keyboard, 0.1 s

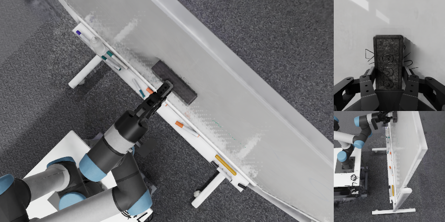R 1 699 104, 68 -21 71, 14 98 15, 49. Camera 1471, 0 100 7, 100 0 0

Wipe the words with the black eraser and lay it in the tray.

> d2 r1 w2 x40
